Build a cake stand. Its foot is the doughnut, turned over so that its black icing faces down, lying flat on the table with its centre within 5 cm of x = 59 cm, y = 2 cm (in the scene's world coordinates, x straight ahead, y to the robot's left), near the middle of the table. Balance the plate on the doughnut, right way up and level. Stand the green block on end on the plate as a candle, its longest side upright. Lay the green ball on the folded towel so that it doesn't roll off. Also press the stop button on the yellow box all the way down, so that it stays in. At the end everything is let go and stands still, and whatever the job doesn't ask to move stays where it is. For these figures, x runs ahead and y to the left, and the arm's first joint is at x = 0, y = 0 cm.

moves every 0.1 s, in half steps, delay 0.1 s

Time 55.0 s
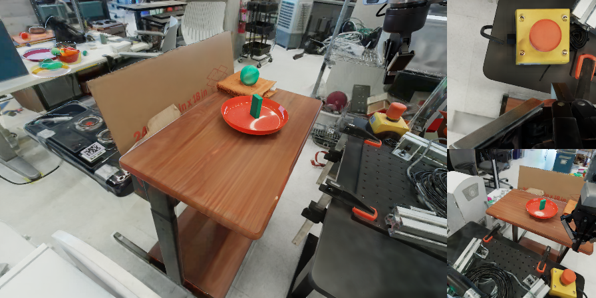C539 R610553386523597490471497404000e644412316

R526486487503504493500
R523486488502504495500
R523486488502504495500
R518486490503504497500
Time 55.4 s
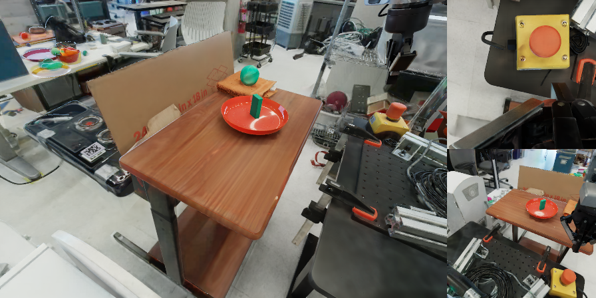C539 R612553386525596490469498405000e645412316

R512490492
R505494494
R502498496
hold
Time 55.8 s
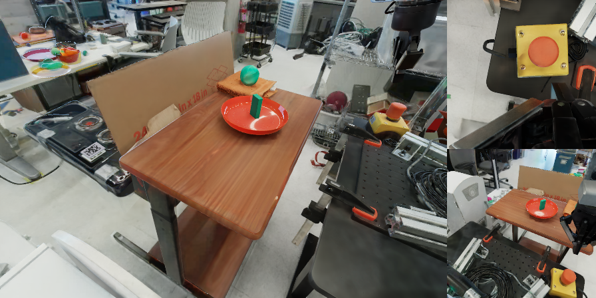C539 R614551385526596491468500405000e647412313

hold
R498504504
R498504504
R498504504
R498504504
R498504504
R498504504
R498502504
R506508501
R515514500
R535528496
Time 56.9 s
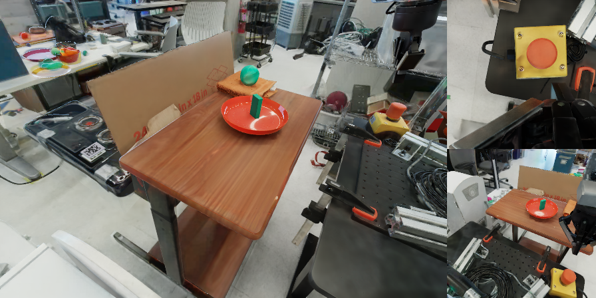C539 R614552384526596491468500405000e647412313

R552542491
R560552488
R559556487
R540550490
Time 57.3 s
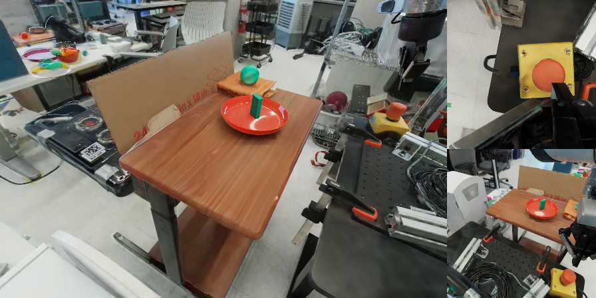C539 R622557383527596491467500406000e647412314

R523542493
R508534497
R502528501
R501522503
